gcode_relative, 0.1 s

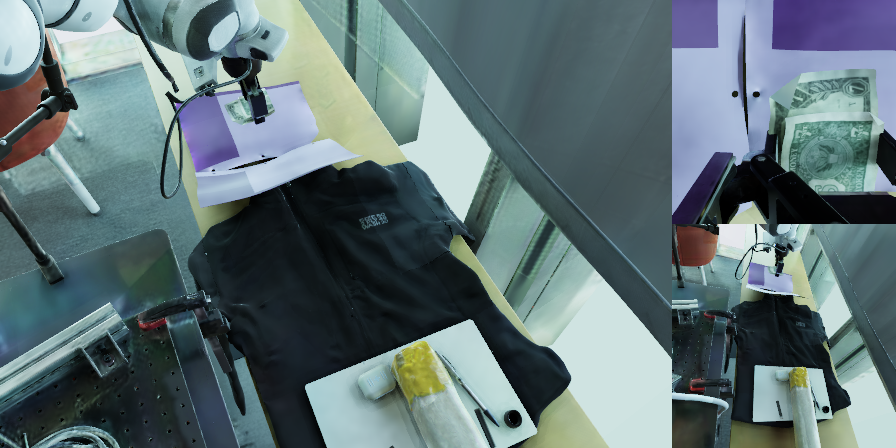R 550 542 104, 6 8 -100, -2 100 7, 71. Camera 388 -301 862, 22 55 -81, 93 -37 0

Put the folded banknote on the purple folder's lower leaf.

G91 G1 X-0.6 Y2.9 Z-6.7 A0.0 B0.0 C0.2 S49.0
